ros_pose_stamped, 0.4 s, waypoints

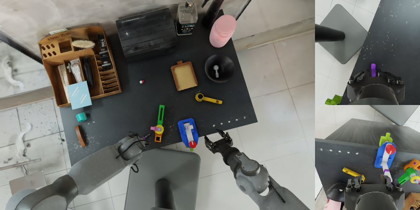R 450 -128 152, 45 27 -85, -52 85 -1, 60. L 368 184 16, 7 -6 -100, 70 71 1, 13. Camera 421 114 1150, 12 1 -99, 14 -99 1
right_pose: {position: {x: 0.4499, y: -0.1275, z: 0.1517}, orientation: {x: -0.263, y: 0.926, z: 0.070, w: 0.262}}
right_gripper: {position: 0.0601}
left_pose: {position: {x: 0.3679, y: 0.1843, z: 0.0164}, orientation: {x: 0.380, y: 0.924, z: -0.014, w: 0.043}}
left_gripper: {position: 0.0132}

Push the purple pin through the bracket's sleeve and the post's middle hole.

right_pose: {position: {x: 0.4501, y: -0.1277, z: 0.1516}, orientation: {x: -0.266, y: 0.925, z: 0.070, w: 0.262}}
right_gripper: {position: 0.0602}
left_pose: {position: {x: 0.3693, y: 0.1909, z: 0.0141}, orientation: {x: 0.483, y: 0.875, z: -0.020, w: 0.038}}
left_gripper: {position: 0.0262}
